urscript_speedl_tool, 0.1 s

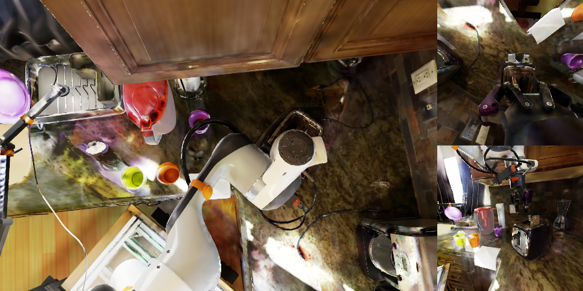R 182 943 131, 10 99 5, -81 6 58, 56. Camera 1211, 0 98 19, 100 0 0

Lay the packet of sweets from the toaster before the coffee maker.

speedl(in_tool([-0.054, -0.014, 0.005, -0.07, -0.07, -0.04]), a=5)
rq_move(111)
